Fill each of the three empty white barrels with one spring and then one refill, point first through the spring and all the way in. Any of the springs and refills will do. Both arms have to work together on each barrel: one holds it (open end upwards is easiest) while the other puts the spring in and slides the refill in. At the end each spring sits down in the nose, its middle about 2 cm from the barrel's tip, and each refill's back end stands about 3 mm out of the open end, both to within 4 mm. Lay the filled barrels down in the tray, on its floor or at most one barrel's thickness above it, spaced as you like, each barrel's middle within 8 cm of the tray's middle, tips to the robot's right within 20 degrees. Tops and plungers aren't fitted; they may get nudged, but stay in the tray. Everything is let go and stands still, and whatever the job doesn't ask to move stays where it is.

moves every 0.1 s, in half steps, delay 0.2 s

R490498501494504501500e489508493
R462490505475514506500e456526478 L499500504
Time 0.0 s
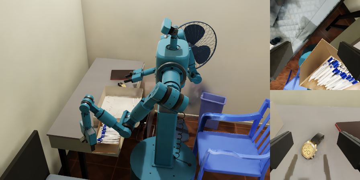C534 R480798734409540512512498599072e623777718 L433796533501600503447498585072e488768540

R426480504451526511500e415546455 L499500504
R398468494433534513500e376554437
R379454473420534517500e350548426
R369438448412526518500e338534424
R371424427413518516500e338516426
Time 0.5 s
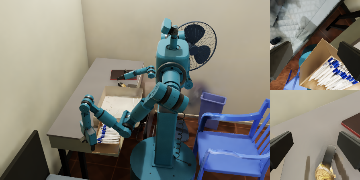C534 R463795734410540515532540586072e604785708 L433796533501600502447498585072e488768540

R386418419425510515500e357500433
R411422426443504512500e390490449
R449446453465500507500e433490471
R481474482488500504500e477496491
R496492499
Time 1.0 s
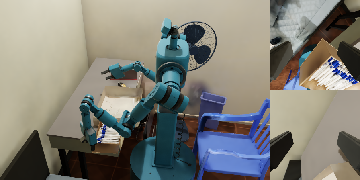C534 R435778716407536500534587536072e569788691 L433796533501600502447498585072e488768540

hold
hold
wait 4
R499500494498498500500e501502504
R499504478492496497500e495502507
R498508460485494492500e489500510
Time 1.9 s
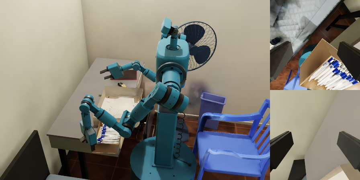C534 R434777714407536499533588533072e565787690 L433796533501600502447498585072e488768540

R498512442480490489500e482500513
R499514423477486483500e476500517
R506518410475486477500e471500520
R515522403472486474500e471498520
R528526397473484467500e467498523
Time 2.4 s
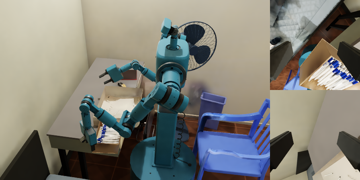C534 R434780698412545483542589519072e562787693 L433796533501600502447498585072e488768540

R542532397477484463500e463496527
R555536399480486458500e463496527
R569540414487488453500e459494528
R581542428495490450500e458492528
R589544447501492449500e459490528
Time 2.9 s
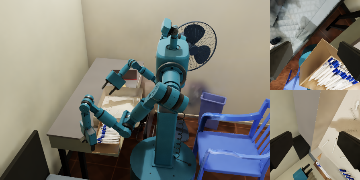C534 R446790670437567460571571507072e552786700 L433796533501600502447498585072e488768540

R597544468507496451500e463490527
R597542488516500453500e465490527
R594538509522500456500e463488525
R588532526526502458500e465488523
R580526537529506464500e469488521
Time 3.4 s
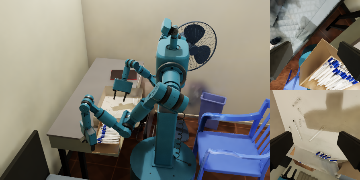C534 R473802660478590463595528512072e542784707 L433796533501600502447498585072e488768540

R569518547530506471500e475488520
R560510550529506476500e476490519
R547504548527506480500e478490515
R534502540522504487500e484492512
R522500529517502492500e489494510
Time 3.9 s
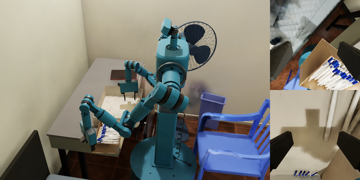C534 R493807671506599490599494509072e534780712 L433796533501600502447498585072e488768540

R511500519510502497500e495496505
R503500506e498500502
hold
hold
hold
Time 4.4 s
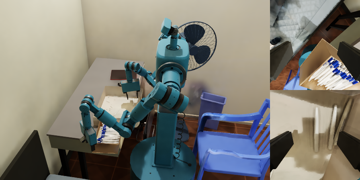C534 R498808677512599500599488505072e532779714 L433796533501600502447498585072e488768540

hold
R502508502500500500460
R504516501500498500460
R508526503500498498460
R510534503500500498476
R508528501500500500491e509504523
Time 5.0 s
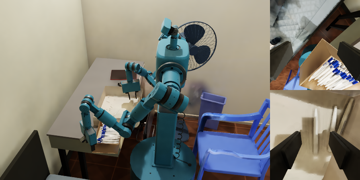C534 R498810677512599501599488506037e533780715 L433796533501600502447498585072e488768540

R504518501e503500520
R501508504
hold
hold
hold
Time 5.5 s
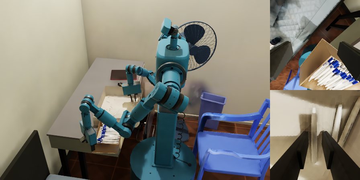C534 R500815678512599501599488506021e536781719 L433796533501600502447498585072e488768540

R500502500
R500504500
R500504500
R500504500
R500504500
R502504500
R502504500
R500506500
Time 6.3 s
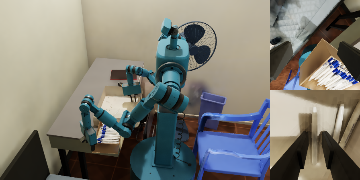C534 R500816678512599501599488506021e536781720 L433796533501600502447498585072e488768540

R500504500
R500502500
R500504500
R500504500
R500504500
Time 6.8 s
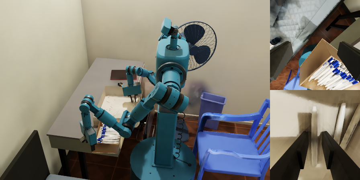C534 R500817678512599501599488506021e536781720 L433796533501600502447498585072e488768540

R500506500
R500500500
hold
R500498500
R502496500
hold
R500500500500500500495
R500500500500500500495
R500500500500500500494
R500500498500500500494
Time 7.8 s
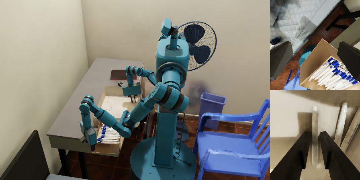C534 R499817678512599501599488506018e537781720 L433796533501600502447498585072e488768540

R500500500500500500495
R500500500500500500495
R500500500500500500495
R500500500500500500495
R500500500500500500495
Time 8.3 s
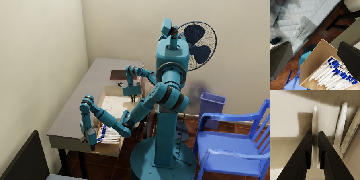C534 R499817678512599501599488506009e536781720 L433796533501600502447498585072e488768540

R496486501500500500495 L500486500
R494472501500500500507 L500472500
R481440495496502503500 L482454515503512510460
R470412490494504503500 L466440531506524517460
R447404471485510508500 L446466550508538527468
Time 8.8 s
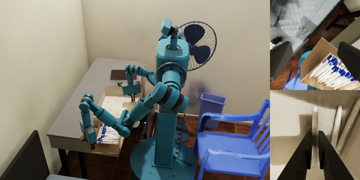C534 R499813678512599501599488506009e534780719 L432792534500600503449497586066e486767540

R429404453475518512500e429458486 L430496564511550537484e512520468
R419422443468524515500e444464504 L437508567513552538494e522530456
R413440440464528519500 L440508565513552537500
R414452435462528517500 L452506573515550536500
R414458433462526517500 L463502580515548538500
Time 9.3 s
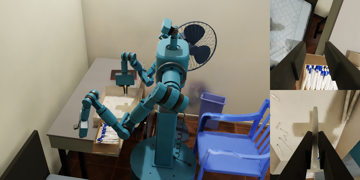C534 R482790667501598479600497492009e520772713 L415786550473594520493477597029e487768536

R414468433462528519500e509508509 L478498588517546538500
R414478433462528519500e522514513 L491496592521544535500e538530468
R412492436462526519500 L503492594523542533500e540530470
R414498433463524521500 L513490593523540533500
R416508433463522521500 L523486594527536535500
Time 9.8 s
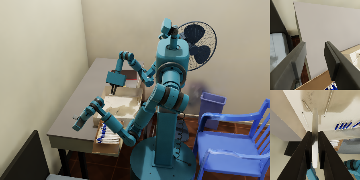C534 R457780648473581448593508464009e522773712 L407785575458574552546468583029e497776530

R416518431461522522500e553528492 L533484590531532532500
R418528433463520521500e548522495 L546482582534526529500
R421536438467518521500 L553478575538520529500e574532483
R441526440472514516500 L553480563536516525500e568526480
R463516441479510509500e509500477 L552486551531512522500
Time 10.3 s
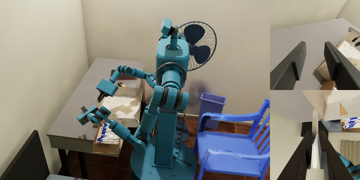C534 R432783629445548432581510442009e535780708 L415778600459539583579470553029e511784527

R486500443489506506500e496496486 L533490534522508513500
R503490449497502505500 L521496519511506507500
R508486456 L509498507505502503500e505502481
R509486466 Le499500478
R506492483e488496512
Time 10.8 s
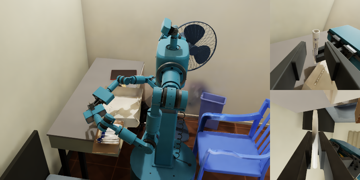C534 R425783615436533430576509435009e538781700 L425774610463514592588473539029e522788525

R501498496e487498522
hold
hold
hold
L498498498500500500491
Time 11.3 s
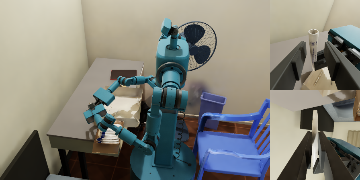C534 R426783611437534430576508435009e537780699 L425774610463514592588473539029e522788523

L495496497500500500491
L496496499500500500476
L498498500500500500479
L500500500500500500491
L500500500500500500491
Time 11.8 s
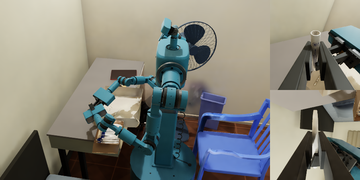C534 R426782611437534430576508435009e537780699 L424774610463514592588472539009e522788523

L500500500500500500491
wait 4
R500500500500500500514
R500500500500500500510
hold
hold
hold
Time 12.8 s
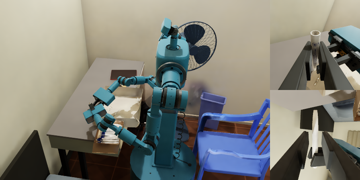C534 R426782611437534430576508435020e537781699 L424774610463514592588472539009e522788523

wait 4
R509494509
R519488518e496504543
R531478536509496495495e479498568
R544476552521492491495
R535486548535484487500
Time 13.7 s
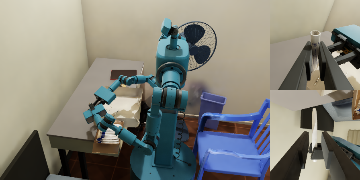C534 R429780613438535430576508436018e535780704 L424774610463514592588472539009e522788523

R526506539548476481500e389436556
R517504538550476481500e379418541
R518506540552476479500
R518512540550476481500
R520518542550476481500
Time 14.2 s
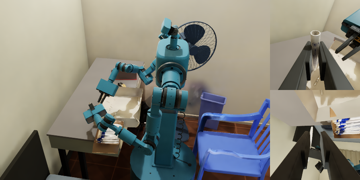C534 R439781626459570441589514456016e514767717 L424774610463514592588472539009e522788523

R525540545550480479500
R527558549548482481500
R532580554546484481500
R534592554542486482500
R530588544535488487500
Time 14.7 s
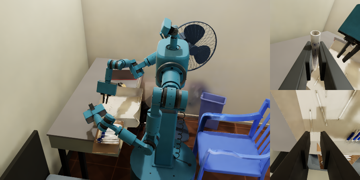C534 R446793639486596476598510481016e498750713 L424774610463514592588472539009e522788523

R523584535527492490500
R513560518515496494500
R505538505
R502520502
R502506500
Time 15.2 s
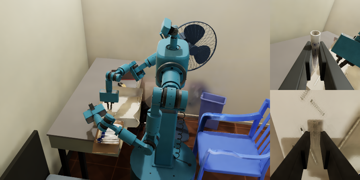C534 R453813649497600501599503490016e499751707 L424774610463514592588472539009e522788523

hold
hold
R498500500494500501500
R498500498490498501500
R498500498482496504500
R495500497473496506500
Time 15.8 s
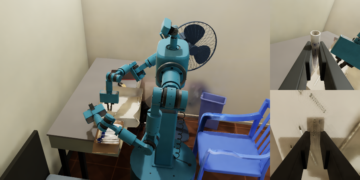C534 R453815648496600498600504491016e500752709 L424774610463514592588472539009e522788523

R498504500480498505500
R501506504488500502500
R500502502494500501500
hold
hold
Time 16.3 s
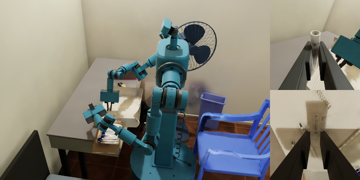C534 R452815647493598481600506493016e504757718 L424774610463514592588472539009e522788523

hold
R500502498
R500506500
R500504500
R500504500
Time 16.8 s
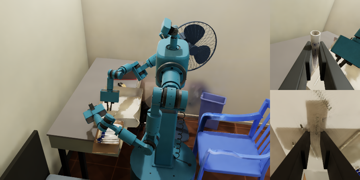C534 R452815647492598481600506493016e504757718 L424774610463514592588472539009e522788523

R500504500
R500504500
R500504500
R500504500
Re495492507
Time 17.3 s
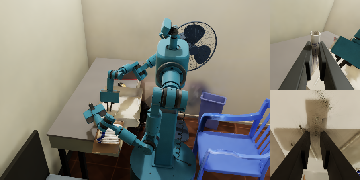C534 R452816647492598481600506492016e504758718 L424774610463514592588472539009e522788523

R500504500e493492507
R498506502
R500500500
R500500500
hold
